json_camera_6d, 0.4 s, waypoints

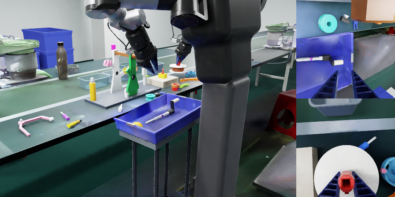R 191 -228 1776, -37 70 62, 71 -22 67, 22. L 32 -131 1301, 36 67 65, 56 -71 43, 25. Camera 473, 1 -94 -33
{"right": {"position": [0.191, -0.228, 1.776], "rotation": [-0.606, -0.681, 0.411, 0.706, -0.222, 0.672], "gripper": 0.022}, "left": {"position": [0.032, -0.131, 1.301], "rotation": [-0.747, -0.207, 0.631, 0.560, -0.708, 0.430], "gripper": 0.025}}

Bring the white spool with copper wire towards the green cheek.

{"right": {"position": [0.191, -0.228, 1.776], "rotation": [-0.606, -0.681, 0.412, 0.706, -0.221, 0.673], "gripper": 0.000}, "left": {"position": [0.054, -0.217, 1.294], "rotation": [-0.365, -0.397, 0.842, 0.762, -0.647, 0.025], "gripper": 0.025}}
